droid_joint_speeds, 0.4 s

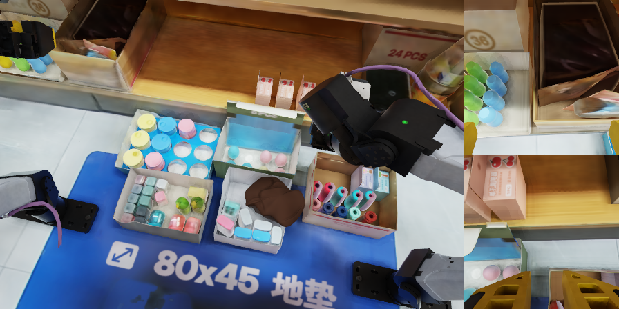R joints 58 77 67 -52 33 50, 240 -182 203, 66 4 -75, 2 -100 -4, 19. L joints 18 52 64 -49 14 10, 272 445 298, 82 0 -58, 0 -100 0, 93. Camera -125 -59 703, 46 10 -88, 21 -98 0

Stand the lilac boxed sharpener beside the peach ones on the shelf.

[-0.17, -0.83, -0.94, 0.23, -0.05, -0.11, 0.81, 0.00, 0.00, 0.00, 0.00, 0.00, 0.00, 0.00]
